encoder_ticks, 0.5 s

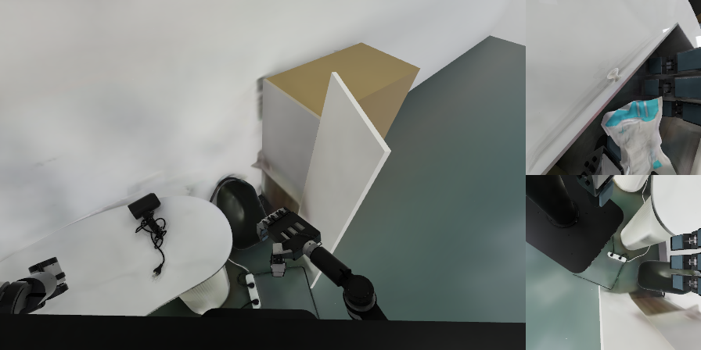R joints 85 -97 -88 -75 63 15 -84, 351 -55 170, -30 -11 -95, -96 6 29, 114, tips -111 -40 144, -161 -173 131, -136 -196 130, -109 -214 123. L joints -84 -55 -116 17 58 -76 40, 147 852 26, 3 0 -100, -92 40 -3, 60, tips -108 55 139, -132 141 132, -93 143 136, -71 164 127. Torso joints 187. Base. Camera 42 0 953, 64 0 -77, 1 -100 2
3013,946,1051,1190,2762,2217,1092,114,-111,-40,144,-161,-173,131,-136,-196,130,-109,-214,123,1096,1424,725,2244,2706,1185,2506,60,-108,55,139,-132,141,132,-93,143,136,-71,164,127,187,0,0,2048

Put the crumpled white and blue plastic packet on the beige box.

3015,952,1040,1198,2773,2208,1091,114,-112,-40,144,-161,-173,131,-137,-196,130,-109,-214,123,1094,1430,729,2239,2702,1200,2526,59,-106,56,138,-132,141,132,-93,143,136,-71,164,127,189,0,0,2048
